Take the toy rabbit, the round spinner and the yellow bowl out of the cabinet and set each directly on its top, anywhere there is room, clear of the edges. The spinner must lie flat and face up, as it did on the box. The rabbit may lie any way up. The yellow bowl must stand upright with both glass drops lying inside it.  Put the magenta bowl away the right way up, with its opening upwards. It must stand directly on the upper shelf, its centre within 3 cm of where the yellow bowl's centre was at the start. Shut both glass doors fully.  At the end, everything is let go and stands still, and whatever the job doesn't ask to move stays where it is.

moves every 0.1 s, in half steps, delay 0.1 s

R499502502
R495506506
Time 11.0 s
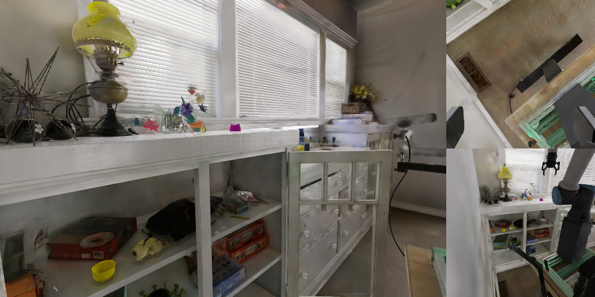C506 R557431380497600501598502518085

R488512517504498502500
R480520524505496502500
R475530532506494501500
R468538536506494501500
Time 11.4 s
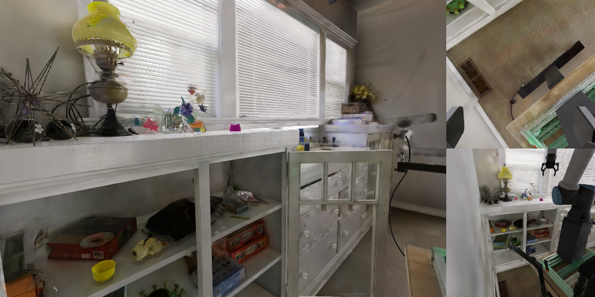C506 R554434384496600505598503519085

R462546540508492501500
R456550544510492502500
R453558547512490503500
R450564548514490504500
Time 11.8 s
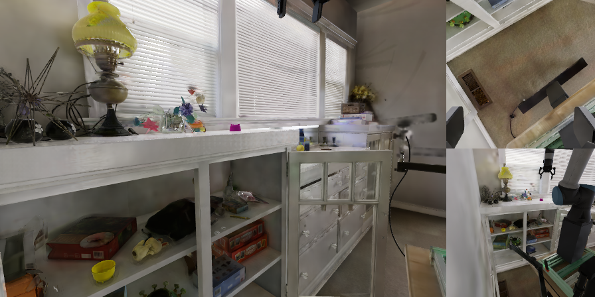C506 R546441393494599511597503524085

R447570544514488504500
R444572543514488504500
R441576539514486504500
R441580533515486505500
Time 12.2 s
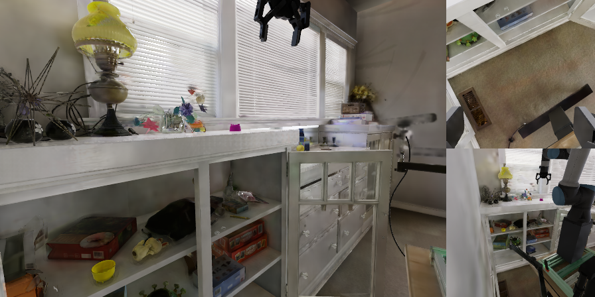C506 R536453401489597520595504532085

R442584527517486506500
R444586521517488506500
R446586513516488507500
R449586506516486507500
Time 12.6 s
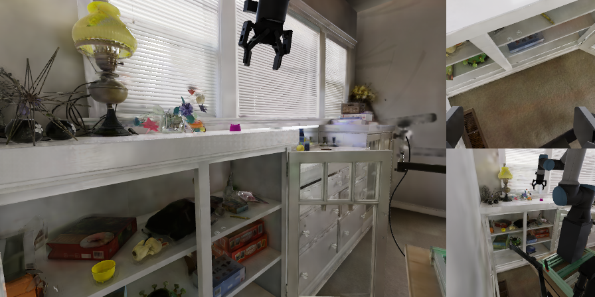C506 R525467406483594530592504539085

R453584497518486508500
R458582492519486506500
R462578483519486506500
R467574476516486507500
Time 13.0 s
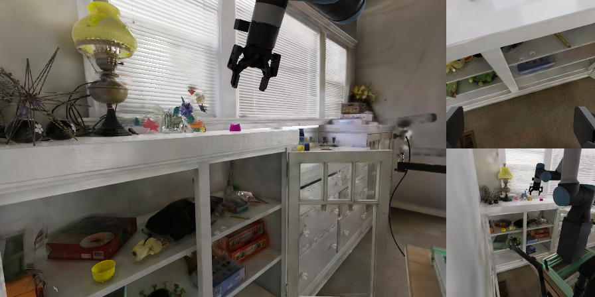C506 R516481406475589539588503548085

R473570468516486507500
R479564464516488507500
R486558459518488508500
R491552457516488509500
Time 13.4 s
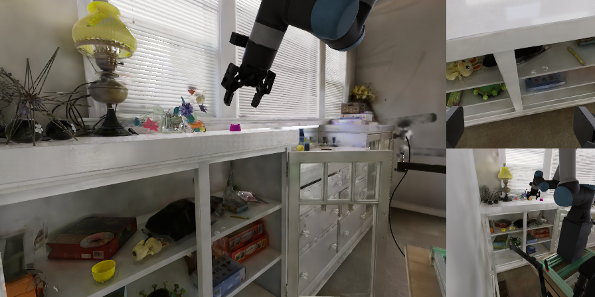C506 R512491401467582547584503555085

R497546453516488509500
R500538452515490507500
R505532450515490507500
R507526450514490508500
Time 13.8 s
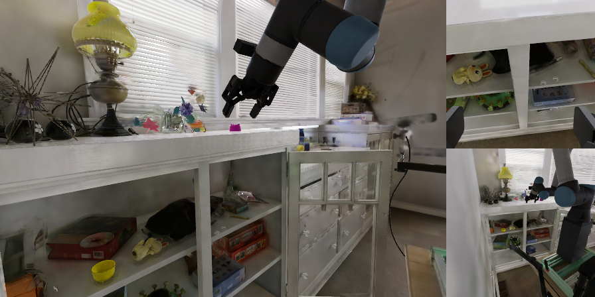C506 R511498393459575552580502560085

R511522452512490508500
R512518453512492508500
R515514456511492505500
R516512459510494507500
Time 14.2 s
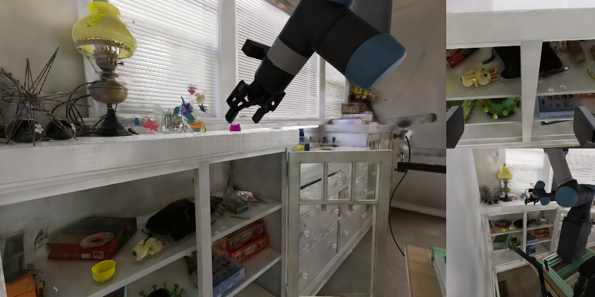C506 R512500385452568556576501565085

R516508463508494506500
R515506467506496505500
R515502472505496502500
R511502476504496502500
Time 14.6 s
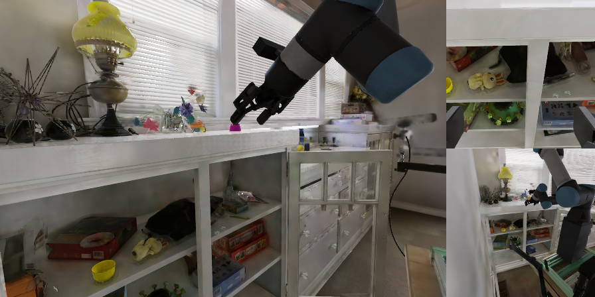C506 R514501380448563558574501567085

R510502483
R508504488
R505504494
R504504495
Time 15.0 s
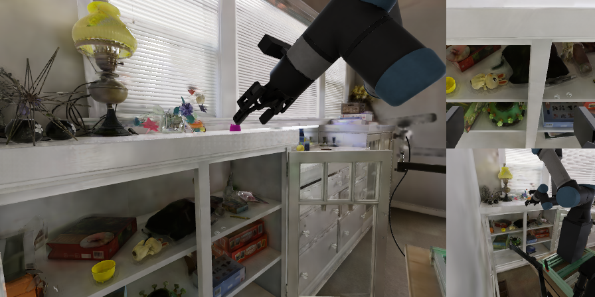C506 R515500378446562558574500568085

R502504496
R502504496
R502504496
R503502497
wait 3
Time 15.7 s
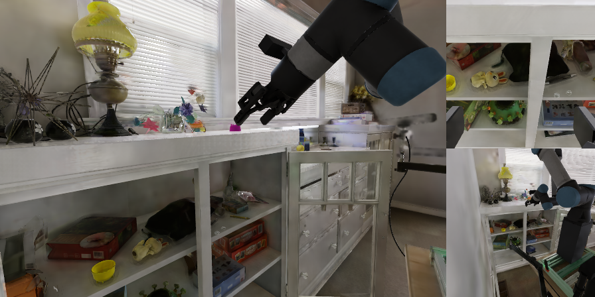C506 R516501377447562557573500568085

hold
R494508504
R477528512498506499500
R454558523496512498500
R429588532492518499500
R411612537490522498500
R396628532491526496500
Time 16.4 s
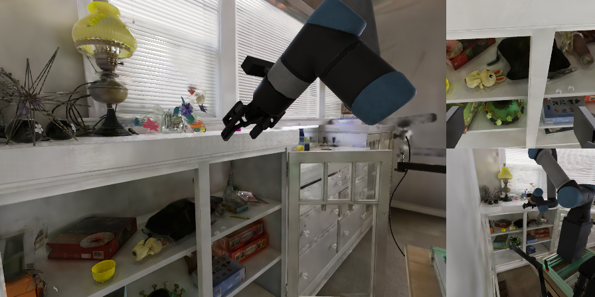C506 R505515383453565560580502561085

R387640526495530496500
R384644514497530497500
R386644504498530499500
R392638491501528498500
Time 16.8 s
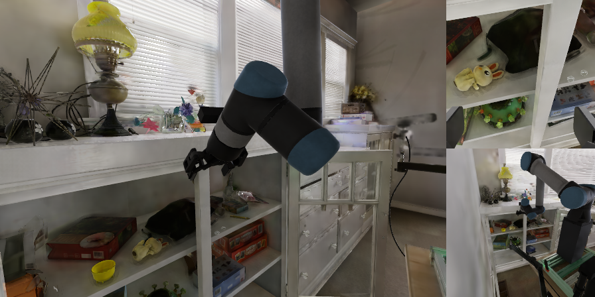C506 R484540386466568565589502545085

R403626481504526500500
R417610476508524501500
R433588472508520501500
R451566478506514501500
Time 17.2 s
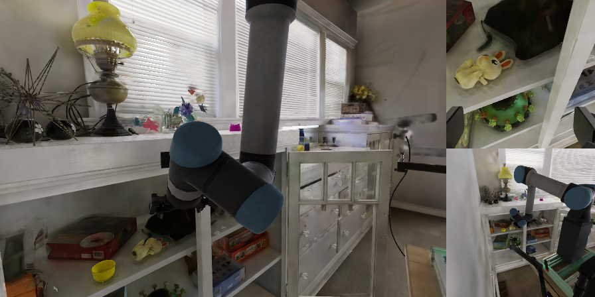C506 R469560382477565572595501530085

R470540484504508502500
R487520494
R497506497
hold
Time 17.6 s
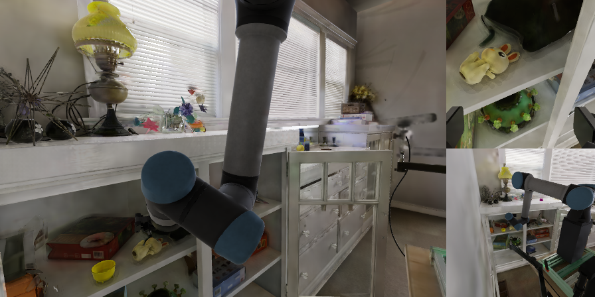C506 R465565380479564574596501527085

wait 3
R497504503
R486514507498504499500
R471528516498508499500
R454540523496512498500
R445550530496516498500
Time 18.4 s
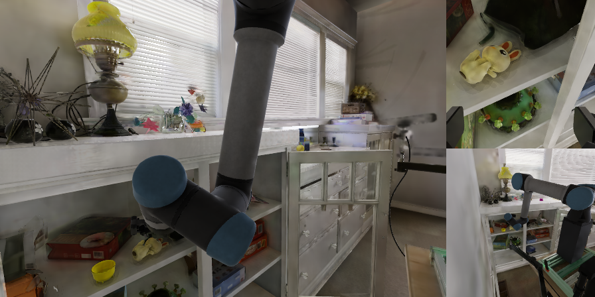C506 R461569382482564574597501523085

R436554535496520500500
R432558540496522500500
R430558543498524499500
R432554544498524499500
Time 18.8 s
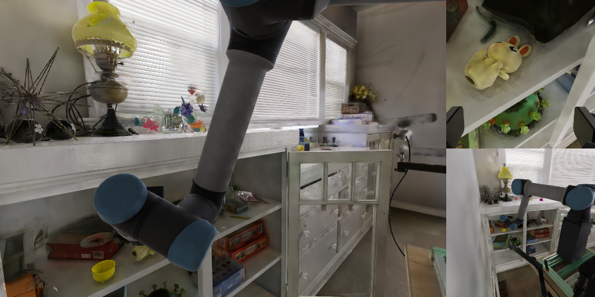C506 R448579388491567574599501511085

R437548544498526499500
R442542542498526499500
R450536539500526500500
R458528536503522499500
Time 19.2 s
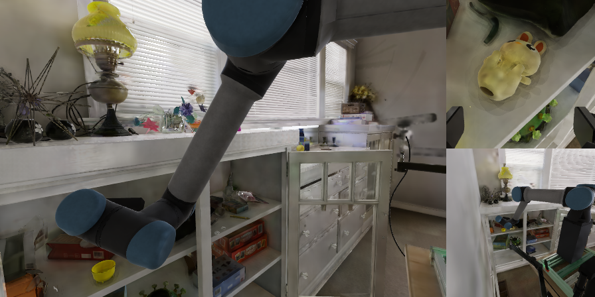C506 R437587395504567574600500495085

R466520531503520499500
R474514528503518499500
R483510523502516501500
R489506519500512500500
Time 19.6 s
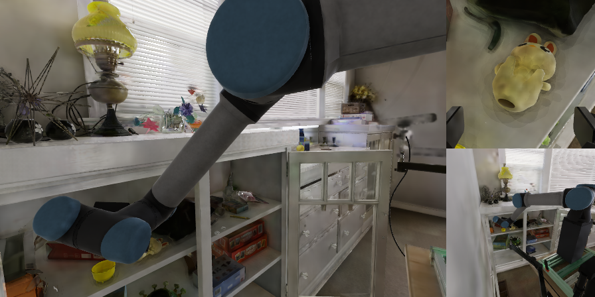C506 R432590400512566574599500484085

R494504513500508500500
R499502508
R500502504
hold
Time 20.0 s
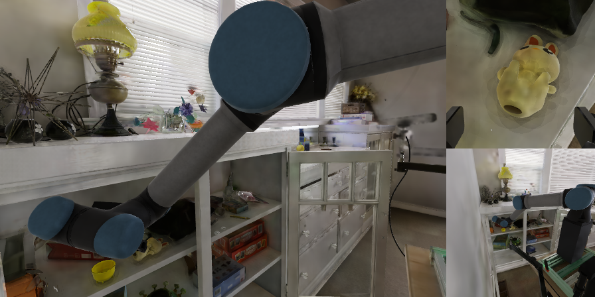C506 R431590401515566574598500480085

hold
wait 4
R504510506
R505518513500502500500
R507526519500504500500
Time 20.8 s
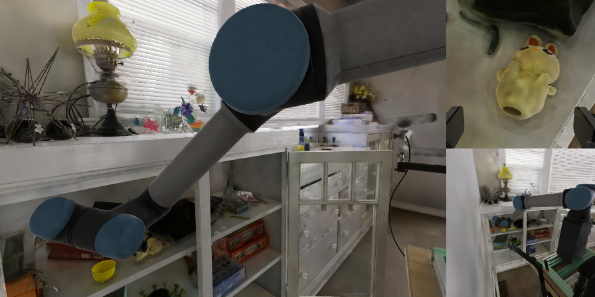C506 R431592402515566574598500480085

R506526520500506500500
R508526521
R508526521500504500500
R507524519
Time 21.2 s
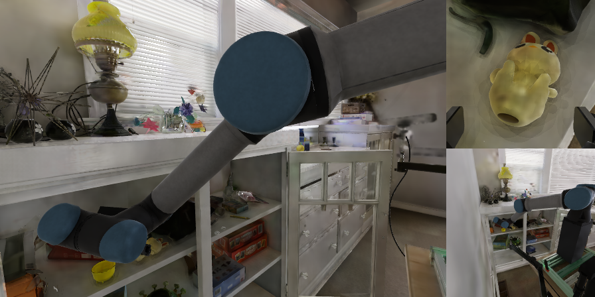C506 R433596406517566573597500477085

R505522518500504500500
R505520518
R504520520
R503512512500500500460
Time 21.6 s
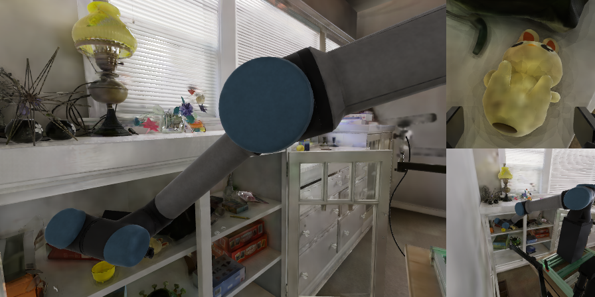C506 R434600409518566573597500476085

R501504507500500500460
R500500500500500500460
R497496501500500500460
R497496501500500500460
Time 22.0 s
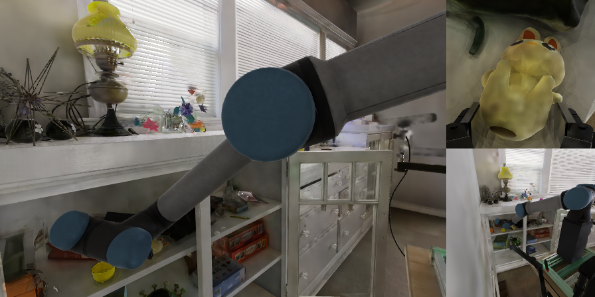C506 R434601410519566573597500475054

R500498500500500500460
R498498499500500500460
R498498499500500500460
hold
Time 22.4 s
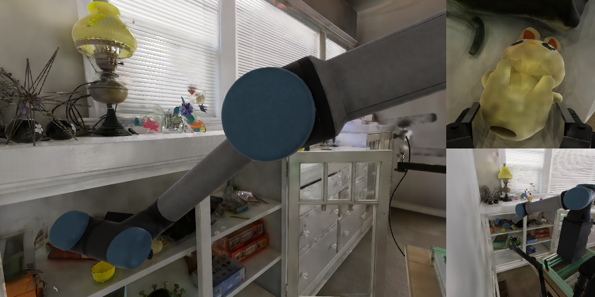C506 R434601410519566573597500475054

hold
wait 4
R512464473500498500490
R523428444500496500490
R551404426500490500490
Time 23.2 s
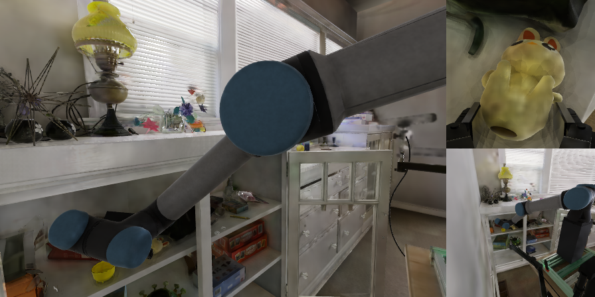C506 R437596406519566573597499476054

R562406429501488503490
R548442456501492503490
R515468481
R493492501
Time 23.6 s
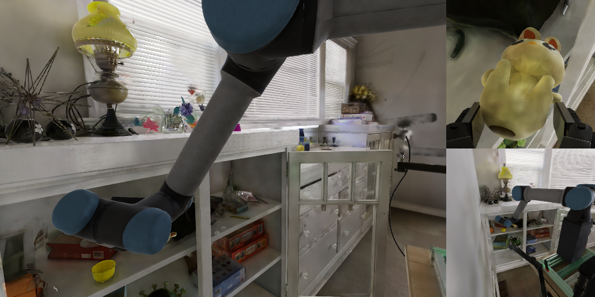C506 R445585397514566574598500481054

R497496501
R497496501
R497496501
R497496501
R497496501
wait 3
R530472478500494500490
R560446454500488500490
R584422435500484500490
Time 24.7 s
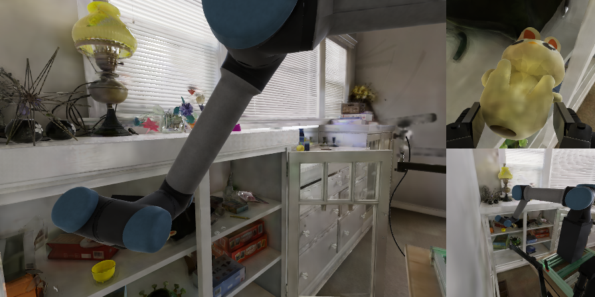C506 R449581394512566574599500484053

R580422435500484500490
R580424433500486500490
R580424433500486500490
R580420439500484500490
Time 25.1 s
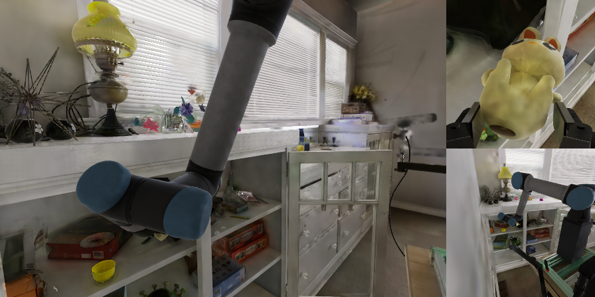C506 R464567382505565575600500493053

R579416446500482500490
R574406463500480500490
R571398473499478502490
R561388497500476500490
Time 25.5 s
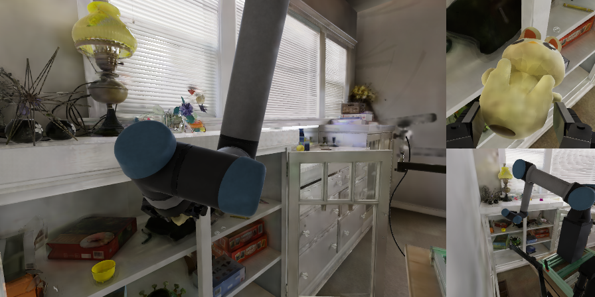C506 R478551374496565576600500505053

R555386509500474500490
R544384529500474500490
R544384535498474499490
R539384540498476499490
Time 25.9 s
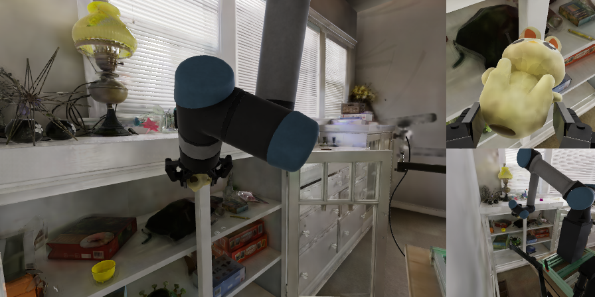C506 R487530377484565574598500522053

R540384538500474500490
R536384542499474502490
R532384545500474500490
R514386557500478500490
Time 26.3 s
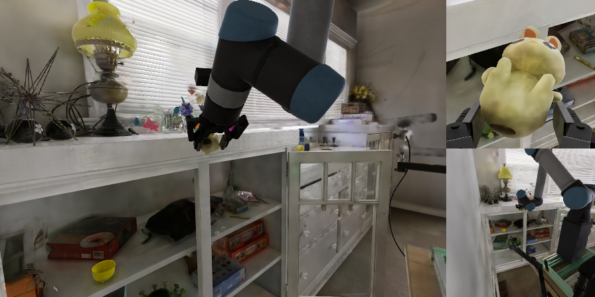C506 R494509385472566570593500537053

R500390564500480500490
R475402576500484500490
R460412580500486500490
R442424586500490500490
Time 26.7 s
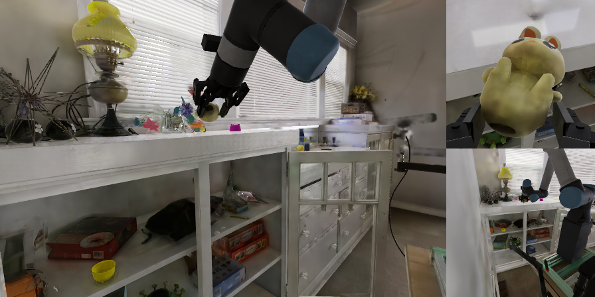C506 R490490397465565567588500547053

R438428589500492500490
R450460567
R467488544
R480512526
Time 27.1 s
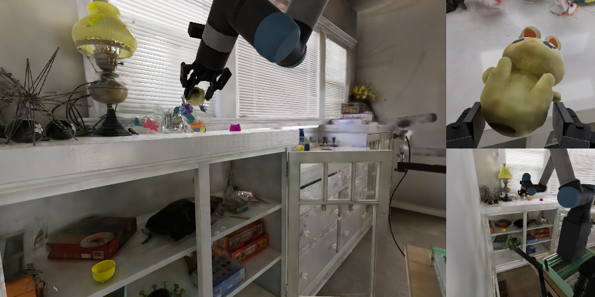C506 R481481409462565566586500550052

R480514526498498499490
R480516526
R480516526
R480516526
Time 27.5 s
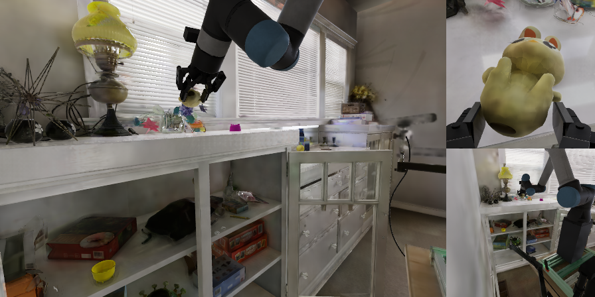C506 R478482413461565565586500551052

R485514519
R486520518
R487526518
R484532521
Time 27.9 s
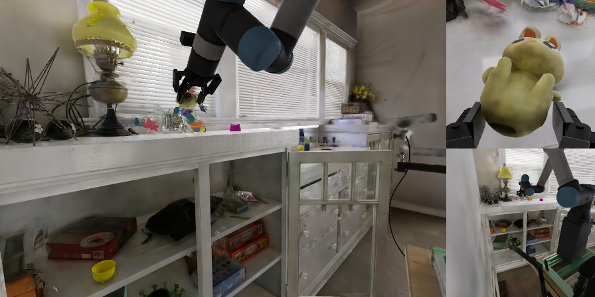C506 R475484417461565565586500551052

R484532521
R482532520
R482530520
R482530520
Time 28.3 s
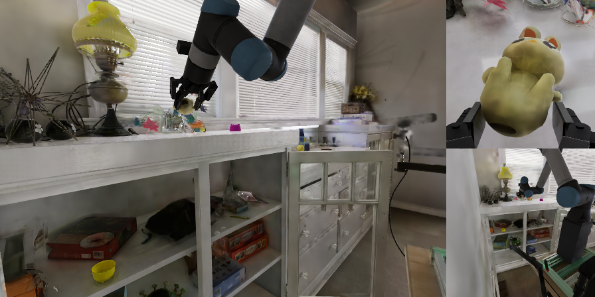C506 R472488420461565565586500551052

R485528519
R485530519
R485530519
R485532519
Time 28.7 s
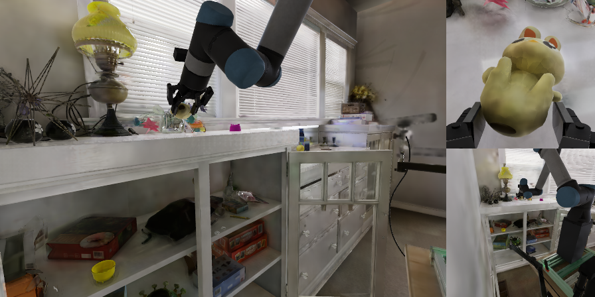C506 R469492423461565565586500551052

R485532519
R485534519
R485532519
R488532517
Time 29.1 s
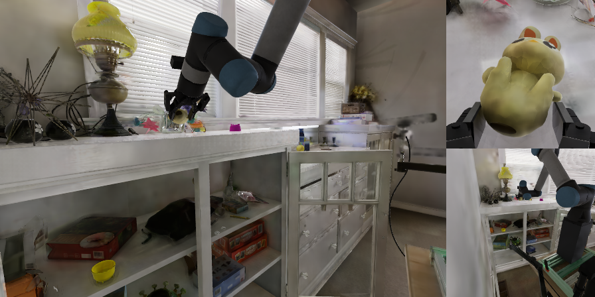C506 R466496426461565565586500551052

R492528514
R494530508
R495528506
R498530505
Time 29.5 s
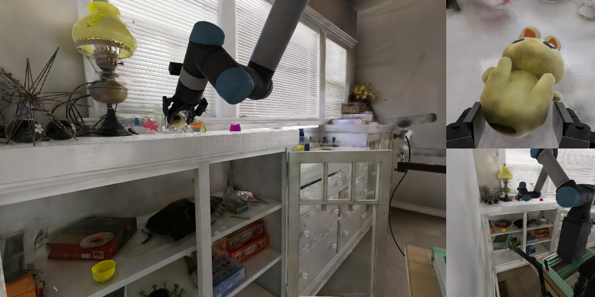C506 R464499428462565565586500551052

R498530504
R501524503498500499529
R499516502498500499529
R499510502500500500529
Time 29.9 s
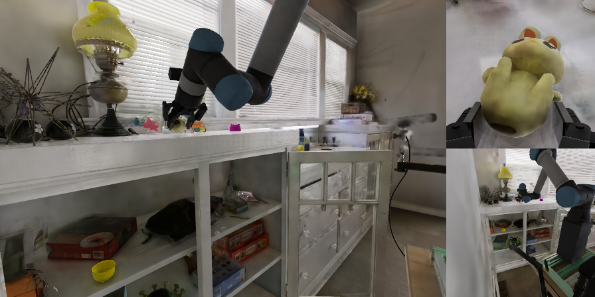C506 R464502428462566565586500551060

R499508502500500500521
R502510501500500500510
R503510499
R502508501
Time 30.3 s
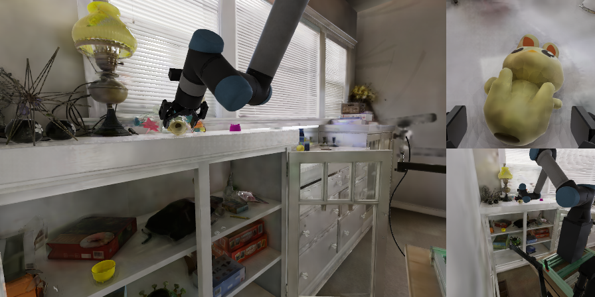C506 R464502429461565565586500551081

R500504500
hold
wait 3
R522462481
R542424464
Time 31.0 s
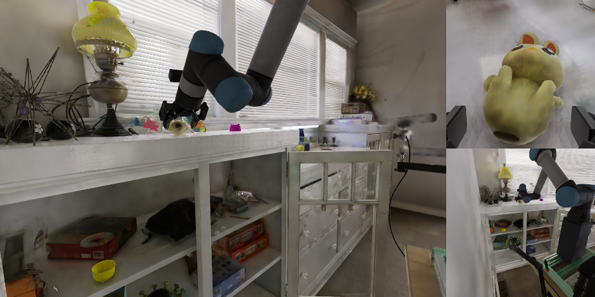C506 R465502428462566565586500551081

R572402451
R583408452
R595416450500500500460
R595416450500500500460
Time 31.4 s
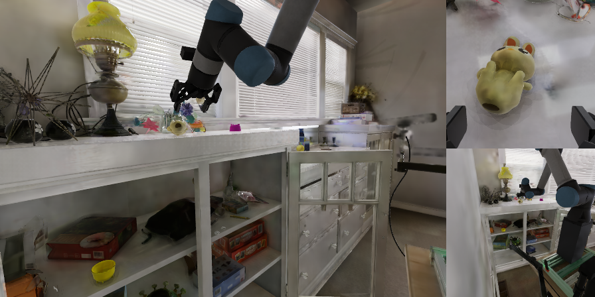C506 R479487419462566565586500551080

R561446471500500500460
R527472488502500501474
R499494502502500501489
R500496500
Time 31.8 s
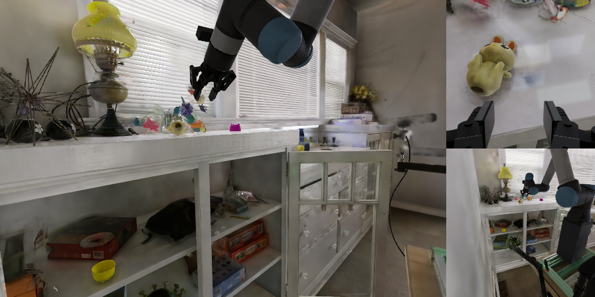C506 R486480416462566565586500551038

hold
hold
R503516503498496499500
R510562511495488496500
R523626517493476492500
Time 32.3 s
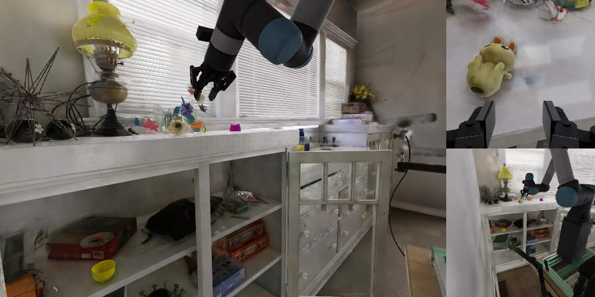C506 R487483416460566564585500553039

R540680518492466490500
R558704506493460492500
R573704489494458495500
R579682470495458498500
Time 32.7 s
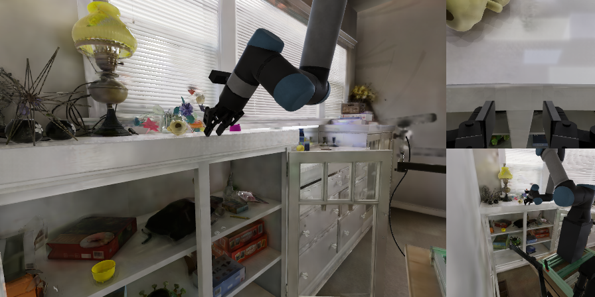C506 R496516418451571550570499571039

R576648457497460501500
R563606456499468502500
R542564466501480503500
R518528484500492500500
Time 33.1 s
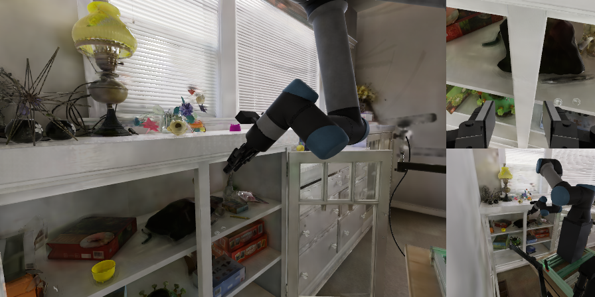C506 R507538411441571538554500584039

R504508495
hold
hold
hold
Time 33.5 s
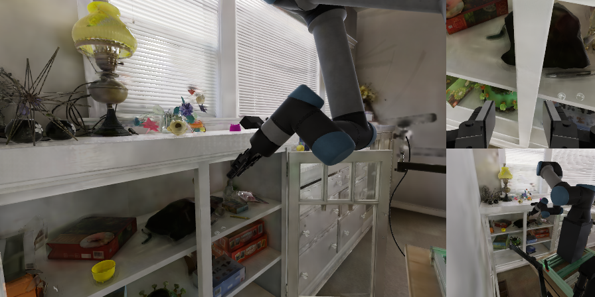C506 R508539410441571538553500585039

R499508508
R491530529
R483562558
R474594587
R472620606
R474640617
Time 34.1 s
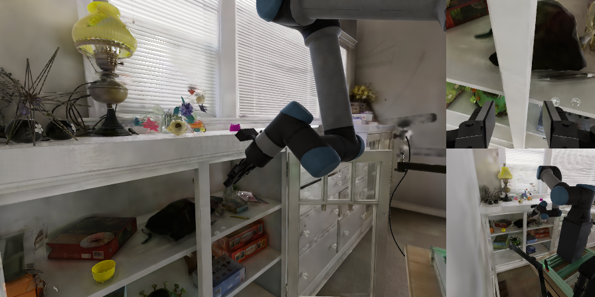C506 R504553424440571538553500585039

R481652621
R488654620
R497648610
R501636595
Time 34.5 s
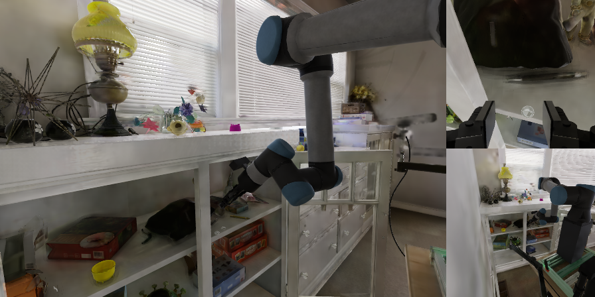C506 R501579445440571538553500585039

R507618578
R508592556
R507558534
R505528513
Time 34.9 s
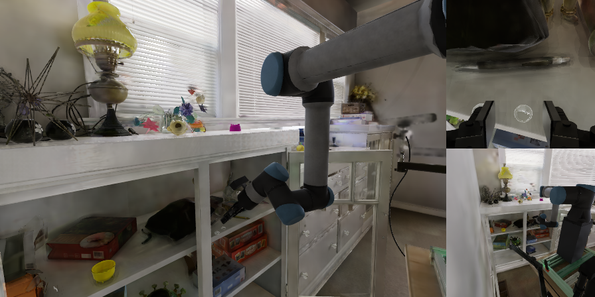C506 R501596457441571538553500585039

R503510503
R503504499
R501504498
R501504498
R501504498
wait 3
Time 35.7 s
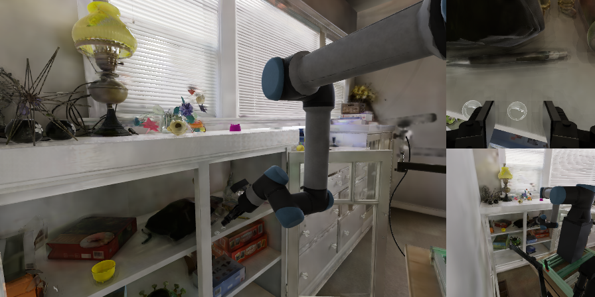C506 R502597457441571538553500585039

hold
R500502500500500500492
R497504501500500500492
R497506501500500500493
R497504501
R496504500
